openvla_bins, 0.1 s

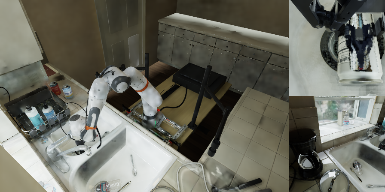R -470 434 1297, -3 85 53, -32 -51 80, 57. Camera 1001, 0 -75 -66

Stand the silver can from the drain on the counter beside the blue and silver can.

129 111 118 128 128 128 164
